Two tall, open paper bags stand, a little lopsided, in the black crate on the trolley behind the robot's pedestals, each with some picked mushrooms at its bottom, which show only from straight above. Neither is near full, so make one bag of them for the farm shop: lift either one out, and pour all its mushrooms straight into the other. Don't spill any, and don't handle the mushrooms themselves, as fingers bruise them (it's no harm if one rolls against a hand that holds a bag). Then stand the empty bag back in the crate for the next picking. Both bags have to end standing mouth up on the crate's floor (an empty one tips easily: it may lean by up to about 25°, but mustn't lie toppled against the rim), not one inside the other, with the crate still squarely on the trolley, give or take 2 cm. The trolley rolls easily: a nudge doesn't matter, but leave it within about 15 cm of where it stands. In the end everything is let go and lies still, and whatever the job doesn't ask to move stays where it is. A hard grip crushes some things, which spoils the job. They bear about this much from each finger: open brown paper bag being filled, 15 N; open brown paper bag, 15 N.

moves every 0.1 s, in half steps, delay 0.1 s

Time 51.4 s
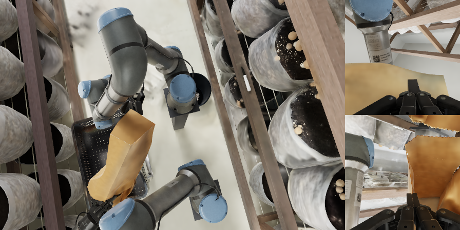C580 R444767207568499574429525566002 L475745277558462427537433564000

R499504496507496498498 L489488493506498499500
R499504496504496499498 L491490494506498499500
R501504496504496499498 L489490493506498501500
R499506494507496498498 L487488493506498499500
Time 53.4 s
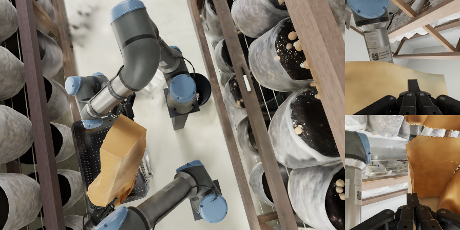C580 R444770204561487578424519562002 L469738273561472426533424556000

L497496495
R502502499 L497496497
R500502498502500500498 L495496497502498500500
L497496497
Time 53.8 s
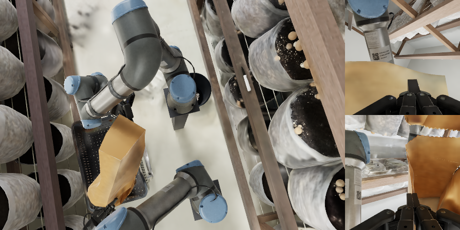C580 R444771203560486579424519562002 L468737272561473425532423554000

L497496497
hold
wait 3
R503492503496500501498 L507506506495502503500
R507486504491502502498 L516514512489502503500
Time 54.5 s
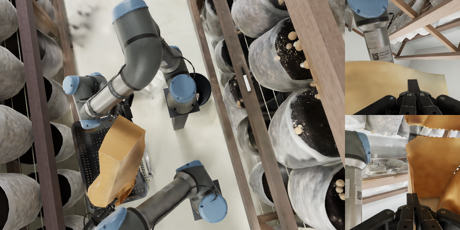C580 R444771203560486578424518562002 L468737272561473426532422554000

R509480506485502503498 L520520517485504504500
R509478506485504503498 L520520519485504503500
R508478508485504503498 L520518519487504503500
R508480508487504503498 L519518517487502501500
